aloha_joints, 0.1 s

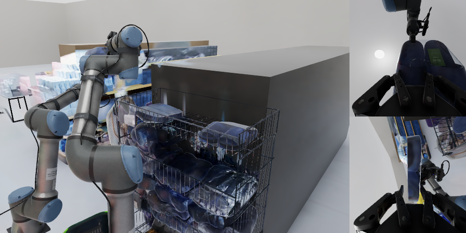R joints -47 -97 -39 -60 122 93, 414 86 1566, 23 95 -22, -26 -16 -95, 52. L joints -67 -107 -63 94 61 40, 434 209 1510, -1 -53 85, 93 -32 -19, 58. Camera -279 -1003 1648, 69 65 -31, 68 -73 0
[-1.172, -1.870, -1.093, 1.645, 1.063, 0.705, 0.67, -0.820, -1.691, -0.673, -1.043, 2.135, 1.624, 0.60]

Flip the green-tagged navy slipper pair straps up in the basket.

[-1.172, -1.870, -1.093, 1.645, 1.063, 0.705, 0.22, -0.824, -1.695, -0.665, -1.045, 2.147, 1.621, 0.60]
